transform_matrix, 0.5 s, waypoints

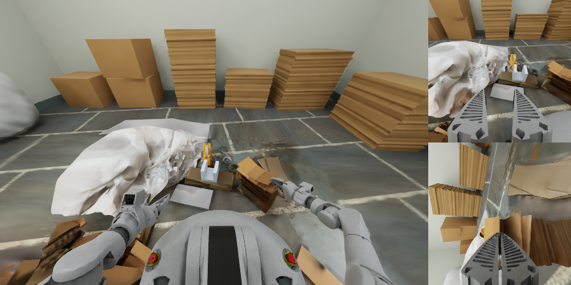R 555 -344 257, 83 35 -44, -35 -29 -89, 2. L 346 272 428, 79 0 -61, 0 -100 -1, 75. Base. Camera 45 25 976, 78 0 -63, 0 -100 0
right matrix: 0.434 -0.350 0.830 0.555 -0.893 -0.286 0.346 -0.344 0.116 -0.892 -0.437 0.257; gripper: 0.002
left matrix: 0.614 -0.005 0.789 0.346 -0.008 -1.000 0.001 0.272 0.789 -0.007 -0.614 0.428; gripper: 0.075
base: 0.000 0.000 0.000

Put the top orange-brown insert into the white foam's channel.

right matrix: 0.434 -0.350 0.830 0.558 -0.893 -0.290 0.344 -0.343 0.120 -0.891 -0.438 0.259; gripper: 0.000
left gripper: 0.000
